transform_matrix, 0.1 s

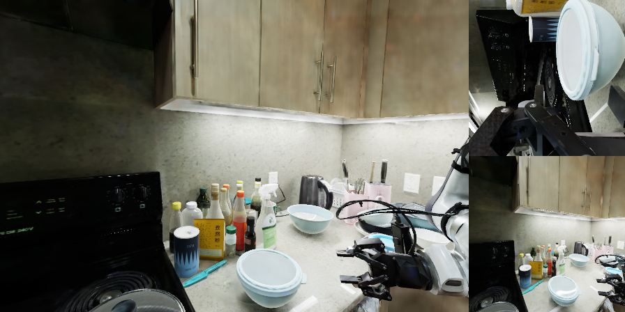R 456 16 146, 73 67 -18, -13 -12 -98, 64. Camera 165 480 469, 88 -46 -9, -46 -89 2
matrix: 0.675 -0.130 0.726 0.456 -0.738 -0.118 0.665 0.016 -0.001 -0.985 -0.175 0.146; gripper: 0.064

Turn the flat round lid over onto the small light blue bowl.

done
